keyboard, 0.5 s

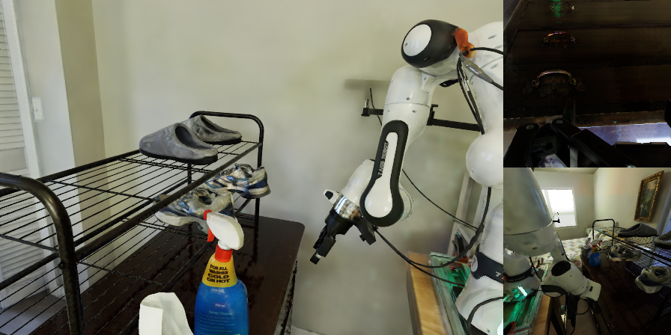R 216 514 831, -43 90 6, -29 -7 -95, 88. Camera 529, 1 27 96, 100 -4 0

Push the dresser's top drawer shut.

esc
